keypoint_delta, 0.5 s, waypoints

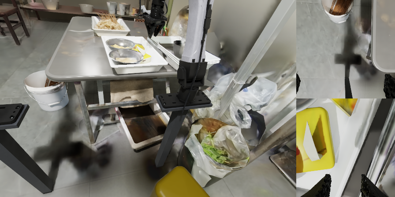R 51 204 766, -2 99 17, 78 -9 62, 36. L -532 29 485, -12 90 43, 96 -1 28, 94. Camera 342, 8 64 76, 99 -13 0

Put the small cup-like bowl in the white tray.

R625479491517495551515482534 L500500500505500501496500498
